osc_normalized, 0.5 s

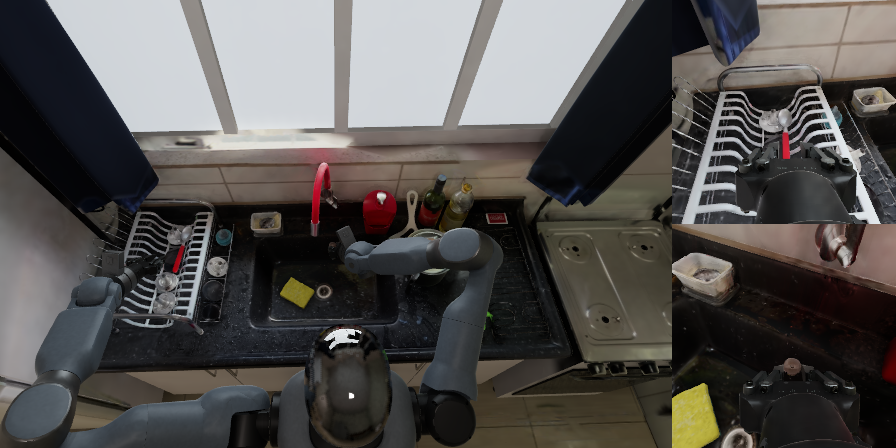R 599 9 15, 57 27 -77, 45 -89 3, 26. L 489 561 173, 72 -8 -69, -12 -99 0, 32. Camera -84 23 1232, 54 -2 -84, -3 -100 0

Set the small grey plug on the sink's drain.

[-0.684, 0.195, -0.530, 0.035, 0.023, 0.132, 1.00, 0.000, 0.000, 0.000, 0.000, 0.000, 0.000, 0.38]
